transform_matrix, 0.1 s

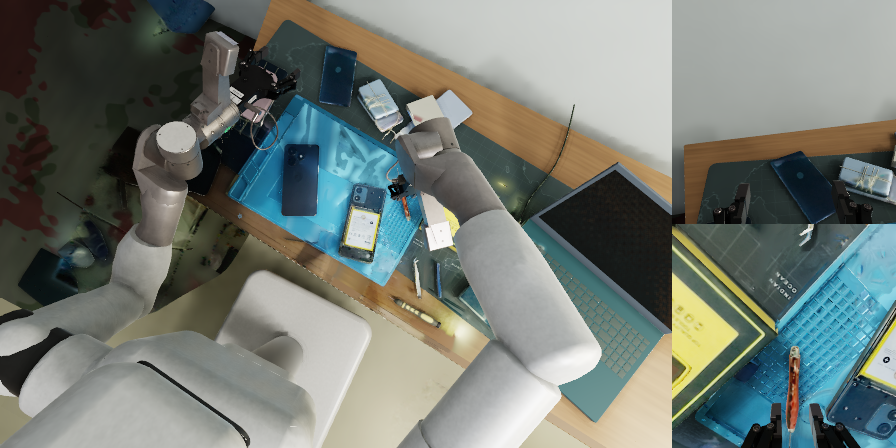R 492 -111 39, 0 0 -100, -62 79 0, 23. L 570 215 190, 94 -19 -28, -19 -98 2, 70. Camera 220 -79 892, 17 8 -98, 44 -90 0
right matrix: -0.786 -0.618 -0.001 0.492 -0.618 0.786 0.002 -0.111 0.000 0.002 -1.000 0.039; gripper: 0.023
left matrix: 0.281 -0.189 0.941 0.570 -0.038 -0.982 -0.186 0.215 0.959 0.016 -0.283 0.190; gripper: 0.070

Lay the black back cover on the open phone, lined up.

right matrix: -0.785 -0.620 0.001 0.493 -0.620 0.785 0.000 -0.112 -0.001 -0.001 -1.000 0.039; gripper: 0.024
